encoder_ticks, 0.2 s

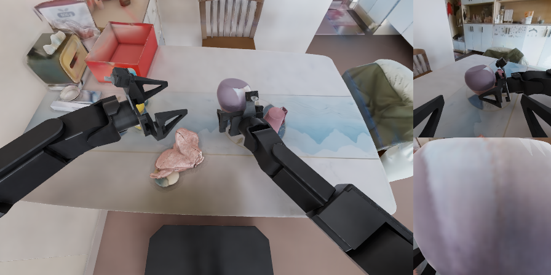R joints -15 18 42 -90 -32 -20 16, 600 -61 98, 87 37 -34, 34 -93 -14, 96. L joints 19 -47 -41 108 48 -17 -6, 509 104 250, 53 -84 -9, -85 -53 1, 98. Torso joints 53. Base. Camera 218 24 573, 50 0 -86, 1 -100 1
1880,2250,2531,1024,1688,1824,2235,96,2262,1512,1587,3281,2594,1851,1984,98,53,0,0,2048

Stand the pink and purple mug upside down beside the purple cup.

1880,2250,2561,1069,1751,1812,2212,85,2262,1512,1587,3281,2594,1851,1984,100,53,0,0,2048
